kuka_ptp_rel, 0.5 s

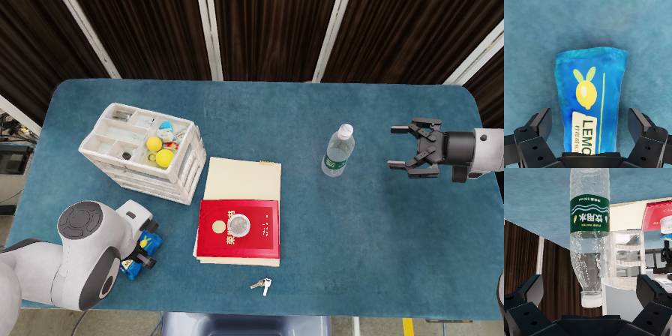R joints -21 27 -14 -112 65 92 -6, 545 -359 194, 23 88 -40, -96 27 3, 85. L joints 14 6 -7 -165 18 167 -23, 320 273 26, -7 5 -100, -55 -84 -1, 70. Camera 243 -28 859, 35 0 -94, -1 -100 0

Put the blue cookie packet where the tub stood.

L: PTP_REL {A1 -0.12, A2 0.45, A3 0.22, A4 0.08, A5 0.31, A6 0.39, A7 -0.21}
L: GRIP(68.3)
